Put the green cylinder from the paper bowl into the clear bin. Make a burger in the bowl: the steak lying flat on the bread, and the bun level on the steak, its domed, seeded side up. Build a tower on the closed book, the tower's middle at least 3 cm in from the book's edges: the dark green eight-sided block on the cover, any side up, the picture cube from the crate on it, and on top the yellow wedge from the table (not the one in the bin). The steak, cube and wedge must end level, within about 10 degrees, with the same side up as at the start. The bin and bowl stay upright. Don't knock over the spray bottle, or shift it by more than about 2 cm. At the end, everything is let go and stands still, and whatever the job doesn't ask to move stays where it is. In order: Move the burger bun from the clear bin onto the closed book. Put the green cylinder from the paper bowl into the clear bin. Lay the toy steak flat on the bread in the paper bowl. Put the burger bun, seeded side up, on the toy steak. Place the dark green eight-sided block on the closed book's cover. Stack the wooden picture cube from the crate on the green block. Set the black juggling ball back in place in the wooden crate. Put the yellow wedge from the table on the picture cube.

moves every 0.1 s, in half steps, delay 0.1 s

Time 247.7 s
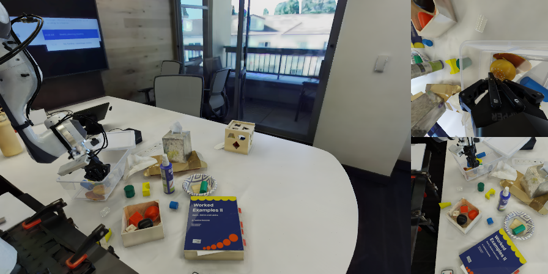C526 R392652442541591498409542503000e359494388

R500508511
R500508514
R497506514
R491506514
R489506514
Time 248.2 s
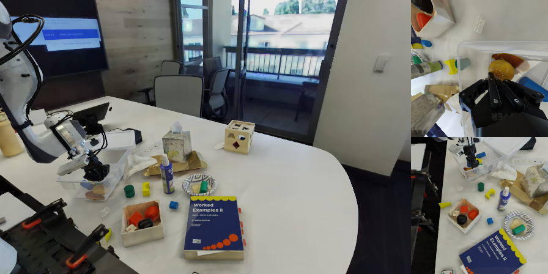C526 R391652442541591497409541503000e359494388

R487506513
R486506511
R489506511
R491506511
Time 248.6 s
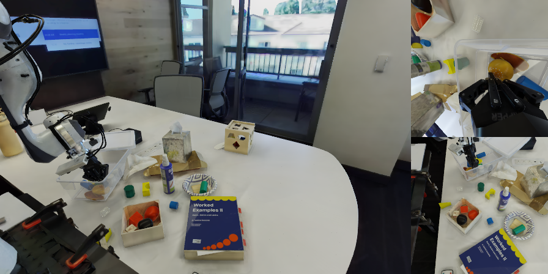C526 R389652442541591497409541503000e359494388

R493506510
R496506510
R497506508
R497506508
R497506508
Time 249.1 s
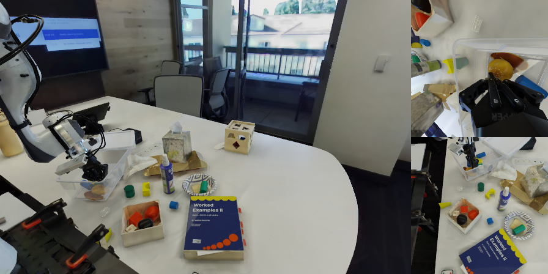C526 R388652442541591497409541503000e358494388

R500506508
R504508507
R507508504
R507508501
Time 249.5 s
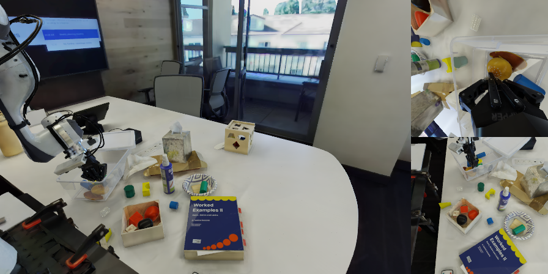C526 R388652443542591498409542503000e358494388

R506506500
R503504500
hold
hold
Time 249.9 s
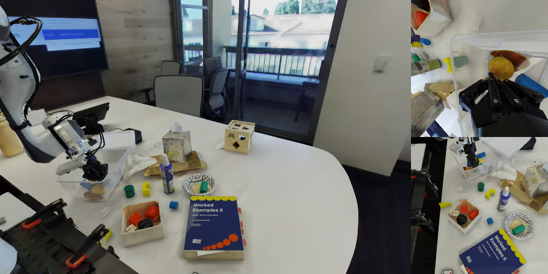C526 R389653444543590498410543504000e357495388

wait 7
R496500496
R493498496
R490498493
R484498490
R480498489
R479498487
R482498487
R485498487
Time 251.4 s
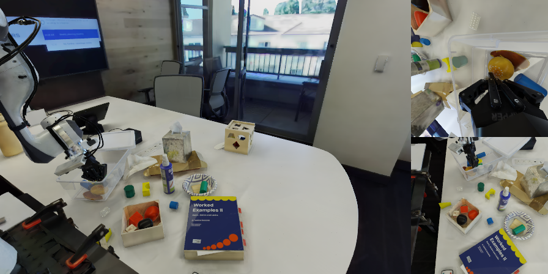C526 R387653443543590498410543504000e356495388

R487498487
R489498489
R489498489
R489498489
R489498489
R489498489
R489498489
R489498489
R489498489
R490498490
R490498490
R487498490
R484498493
R480498494
R475498494
R470498496
R467498498
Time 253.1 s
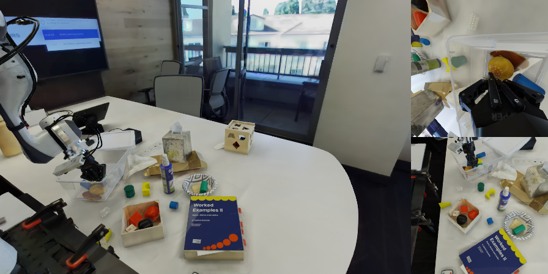C526 R386653443543590499410543503000e355495388

R469498497
R470500498
R475500497
R477500497
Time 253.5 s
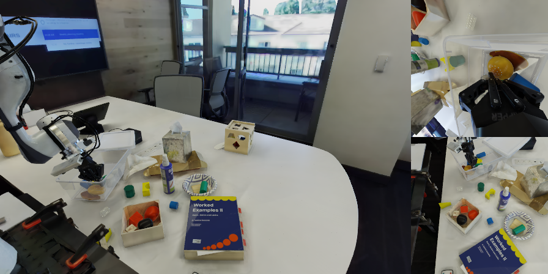C526 R384653443543590499410543503000e354495387

R480500497
R483500497
R483500497
R483500497
R483500497
R483500497
R483500497
R483500497
R483500497
R483500497
R483500497
R489484497
R492470497
R493454496497494508514
R497438494494486514511
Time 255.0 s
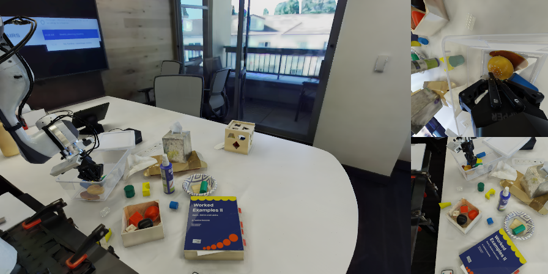C526 R383653444543590500410543503002e356494387

R496432493491472528530
R494432491489460540521
R497434492487452547540
R499434493488448548530
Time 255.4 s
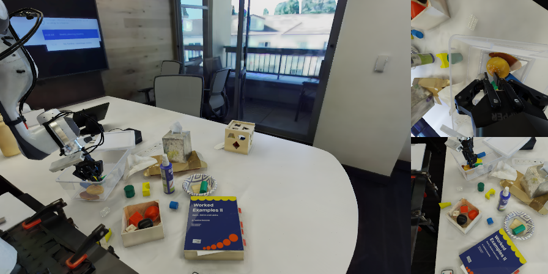C526 R381649442532595500406532490027e363489387

R497434494490444549540
R493436493491442548534
R492438494493444547532
R493438493494446542524
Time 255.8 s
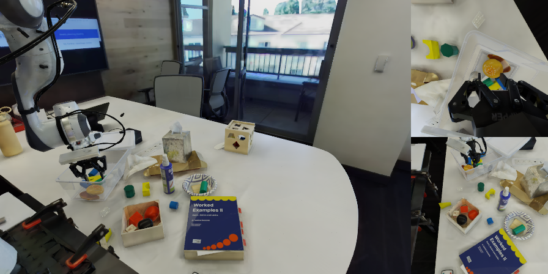C526 R378645441505600498408504462067e388483386

R500444492494456534515
R503448492496464524506
R506458492496476513500
R506468492497484506500
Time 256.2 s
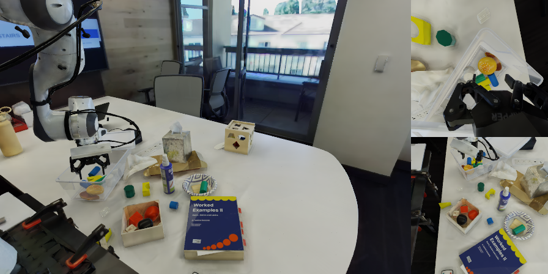C526 R377641441490599496415490448082e404482383

R507474493499490501500
R511476494497492500500
R516476496499492499500
R518476496499494499500
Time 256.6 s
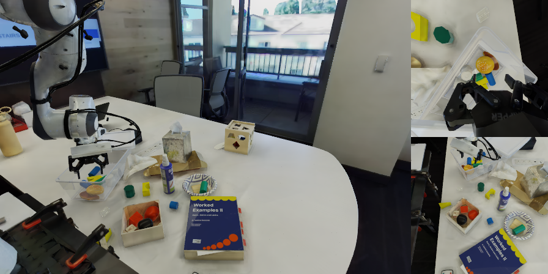C526 R375640440488599495417487446082e406482382

R518478499
R516480499
R508486497
R501492496
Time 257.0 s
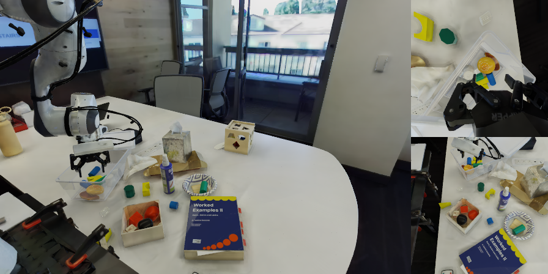C526 R378638440489599494418488444082e406481381

R499498496
hold
hold
R500504503
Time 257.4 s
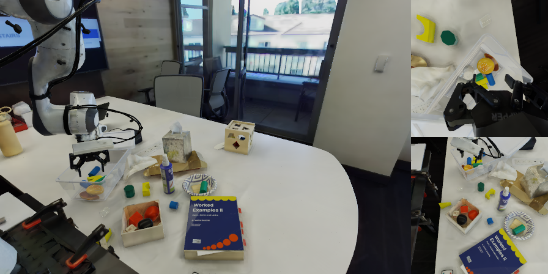C526 R378637439489599494418488443082e406480380

R500502503
R500502503
R500502503
R500502503
R500502503
R500502503
R497516503500506500500
R493528501500514500500
R490540499499524499500
R486552500499534499500
R482562504501534499500
